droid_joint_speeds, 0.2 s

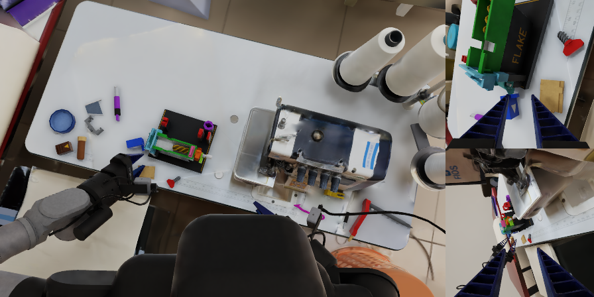R joints 46 -35 22 -125 65 -18 70, 175 -95 137, 72 57 -41, -36 -20 -91, 49. L joints -16 77 -65 -112 -29 14 66, 310 233 59, 53 -45 -72, -81 0 -59, 36. Camera 145 -1 1159, 18 0 -98, 0 -100 0

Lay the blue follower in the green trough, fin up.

[0.00, 0.00, 0.00, 0.00, 0.00, 0.00, 0.00, 0.52, -1.75, 0.15, -1.48, -0.05, 1.84, 0.38, 0.52, 0.64]
